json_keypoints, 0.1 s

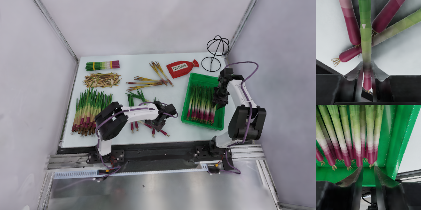R 244 -340 105, 11 -3 -99, -29 -96 0, 20. L 149 3 22, 10 15 -98, 77 -64 -2, 13. Camera -169 13 963, 45 -1 -89, -5 -100 -1
{"right": {"points": [231.3, -335.7, 224.0, 250.1, -320.8, 104.7, 238.7, -358.7, 104.8]}, "left": {"points": [136.4, -14.6, 140.4, 161.3, -7.3, 22.1, 136.1, 13.8, 22.6]}}

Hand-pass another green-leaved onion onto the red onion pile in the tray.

{"right": {"points": [231.3, -335.6, 224.0, 250.0, -320.7, 104.7, 238.8, -358.5, 104.8]}, "left": {"points": [135.2, -17.6, 160.9, 159.6, -10.3, 42.6, 136.0, 9.4, 43.0]}}
